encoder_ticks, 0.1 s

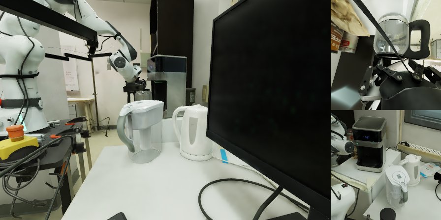R joints 54 21 -29 -126 124 138 -147, 572 358 168, 43 76 -48, -90 42 -14, 88. Camera 364 -817 221, 34 92 -19, 94 -34 0
2661,2291,1715,619,3455,3614,377,88

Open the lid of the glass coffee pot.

2687,2195,1711,555,3456,3656,361,88
